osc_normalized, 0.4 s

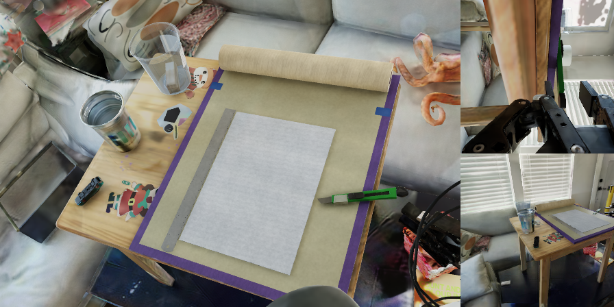R 463 -286 15, 64 77 0, 0 0 100, 34. Camera 151 -179 724, 51 26 -82, 13 -97 -22

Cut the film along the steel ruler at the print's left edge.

[0.083, 0.095, 0.001, 0.000, 0.000, 0.000, 0.23]
